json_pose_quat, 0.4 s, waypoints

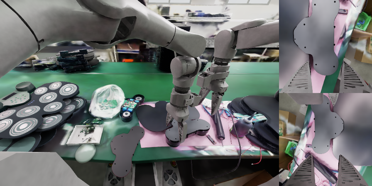R 210 -331 140, -10 -3 -99, 93 35 -11, 81. L 106 -150 72, -10 -4 -99, -93 -36 11, 101. Base. Camera -234 26 558, 81 0 -59, 0 -100 1
{"right": {"position": [0.210, -0.331, 0.140], "rotation": [0.031, -0.567, -0.822, 0.043], "gripper": 0.081}, "left": {"position": [0.106, -0.150, 0.072], "rotation": [0.047, 0.825, -0.563, -0.030], "gripper": 0.101}, "base": [0.000, 0.000, 0.000]}

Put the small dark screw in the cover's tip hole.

{"right": {"position": [0.212, -0.330, 0.142], "rotation": [0.030, -0.566, -0.823, 0.042], "gripper": 0.084}, "left": {"position": [0.104, -0.126, 0.103], "rotation": [0.044, 0.837, -0.545, -0.035], "gripper": 0.094}}
